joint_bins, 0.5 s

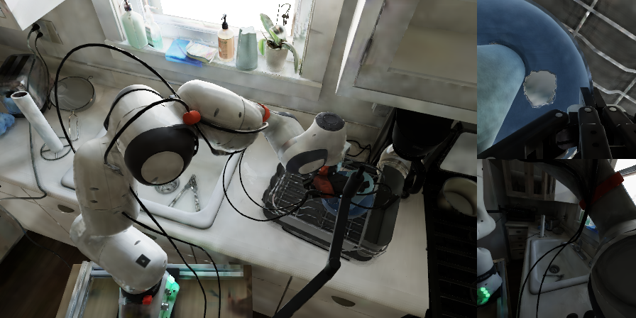R joints -32 15 -34 -122 7 142 -72, 252 -552 139, 1 -16 -99, -7 98 -16, 3. Camera -277 -283 1014, 61 0 -79, 1 -100 0

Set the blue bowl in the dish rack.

128 128 128 128 128 128 128 0
